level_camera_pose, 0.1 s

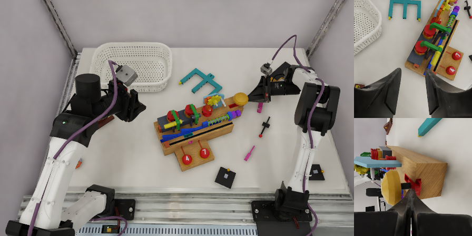R 278 877 603, -94 30 16, 33 92 21, 0. L -123 664 443, 64 42 64, 73 -7 -68, 37. Camera 958, -1 86 50, 100 1 0
R569719401406530516533592521000 L469666361564542564573493432037

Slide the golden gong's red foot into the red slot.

R569720401406530515533592521000 L469666361564542564573493432038
